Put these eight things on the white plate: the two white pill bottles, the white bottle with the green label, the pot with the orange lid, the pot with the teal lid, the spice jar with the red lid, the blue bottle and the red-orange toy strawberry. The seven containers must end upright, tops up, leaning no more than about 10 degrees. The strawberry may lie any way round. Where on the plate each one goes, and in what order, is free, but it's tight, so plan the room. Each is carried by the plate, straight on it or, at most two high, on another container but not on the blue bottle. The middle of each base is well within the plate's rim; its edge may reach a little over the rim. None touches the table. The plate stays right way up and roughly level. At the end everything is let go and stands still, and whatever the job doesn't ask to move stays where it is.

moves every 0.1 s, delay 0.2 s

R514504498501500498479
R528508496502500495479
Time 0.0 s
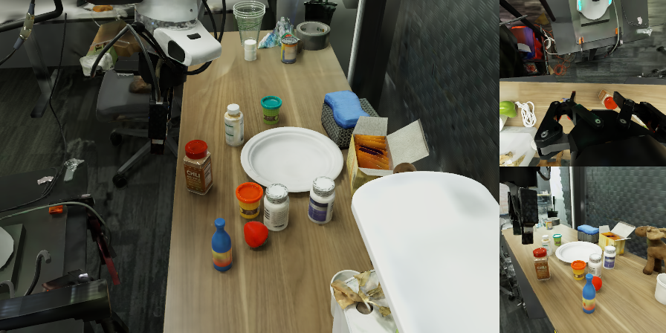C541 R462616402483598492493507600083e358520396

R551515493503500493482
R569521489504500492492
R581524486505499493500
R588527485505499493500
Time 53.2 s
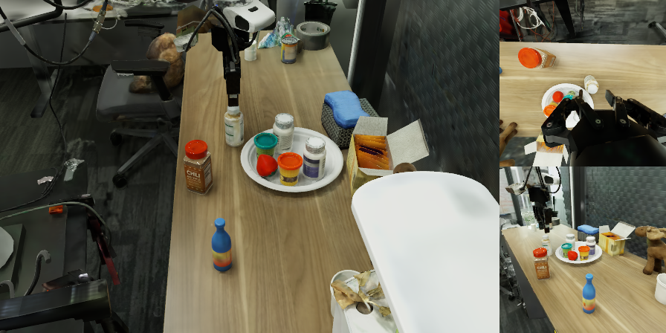C541 R491630458500600500493500600053e389527409

R500515500
R500508500
R500505500
R500504500
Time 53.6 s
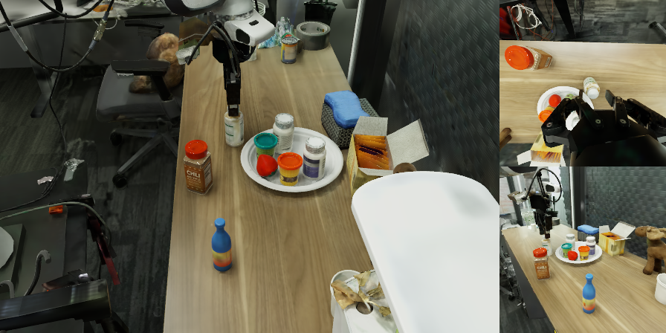C541 R491636458499600500493500600053e391528410

R500504500
R499504500
R499504500
R500503499
hold
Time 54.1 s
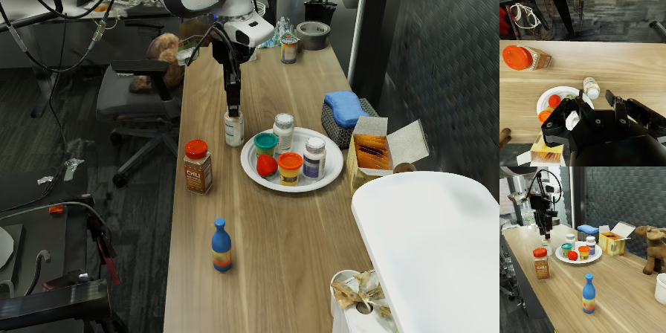C541 R491637459500600500493500600053e391528410

hold
hold
hold
R501500500500500499460
R501500500500500500460
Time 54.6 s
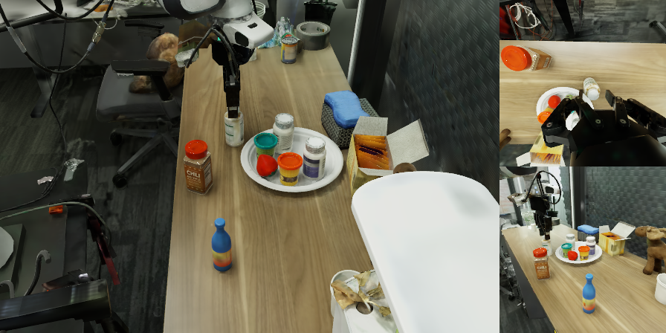C541 R491637458500600500493500600053e391528410

R500500500500500500460
R500500500500500500460
R500500500500500500469
R500500500500500500474
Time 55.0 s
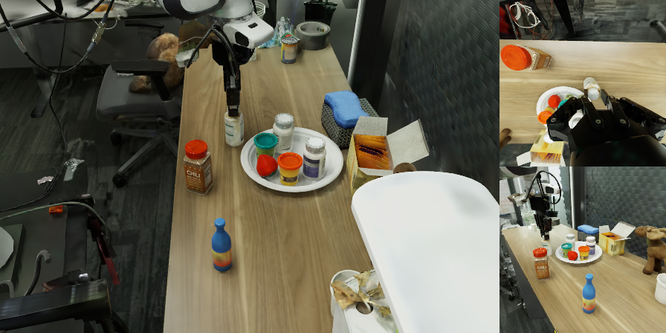C541 R491637458500600500493500600029e391528410

R500491500500500500474
R500483500500500500474
R503460499
R505439498
R517424494
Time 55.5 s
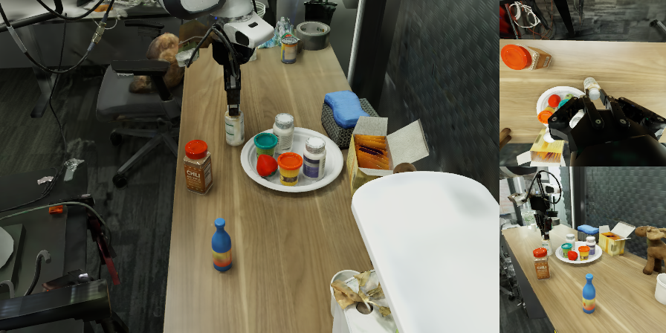C541 R492636459501600500493500600026e390528410

R527419491
R547435486
R563454483
R579481482500497503490
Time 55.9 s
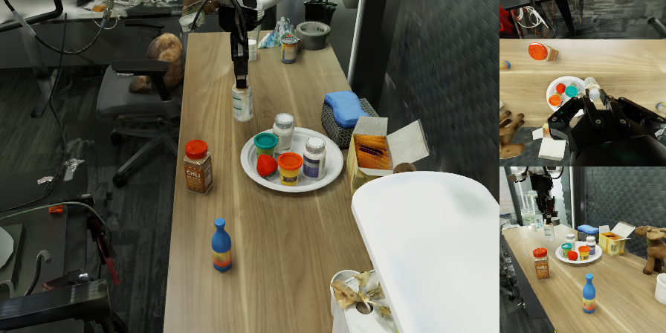C541 R497617457502600500495500600026e390527409

R589502482500497504490
R580518487500496504490
R568525492500496504490
R543517498500496503490
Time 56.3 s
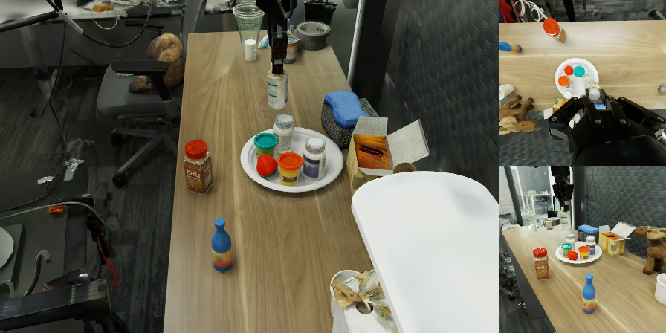C541 R517609451503600500497501600026e401534410

R524506502500496502490
R510495503501496502490
R502490502501496502490
R499490501501496502490
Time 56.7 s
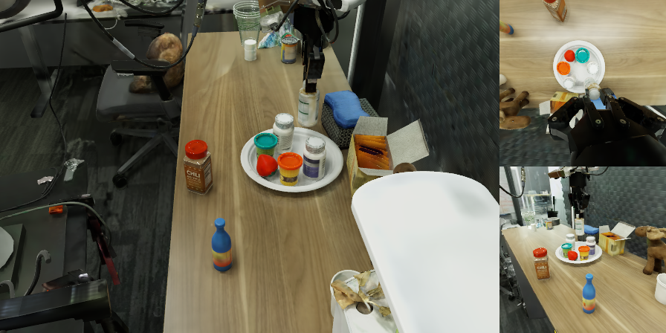C541 R531617449502600499497501600026e415544413

R498492501501496502490
R498496502501496502490
R499499502501497501490
R500501502
